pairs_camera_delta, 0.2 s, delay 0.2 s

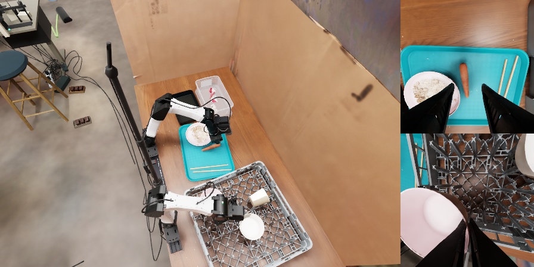R 83 374 1059, 3 32 95, 43 85 -30, 4. L 102 35 1341, 24 49 84, 21 82 -54, 50. Camera 1277, 0 -53 -85

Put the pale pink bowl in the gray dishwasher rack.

R: position x=+24 y=+101 z=-84 rotation rx=+1.2 ry=+9.0 rz=+9.3 grip=-4 | L: position x=-2 y=+13 z=+27 rotation rx=+1.5 ry=-3.3 rz=-0.5 grip=+1
